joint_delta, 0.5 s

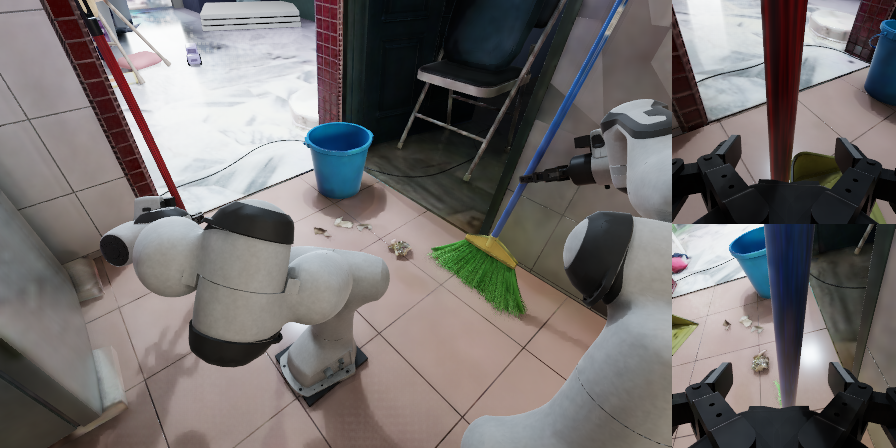R joints 23 16 -5 -93 60 112 -127, 605 127 411, -5 81 -59, 96 -12 -24, 84. L joints 42 -47 82 -145 -31 151 54, -171 743 281, 57 69 -45, 79 -61 8, 83. Camera -304 -142 917, 48 59 -65, 78 -63 0

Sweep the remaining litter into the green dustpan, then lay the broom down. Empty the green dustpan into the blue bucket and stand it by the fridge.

R501515505514506510488419 L492499509505499509513420
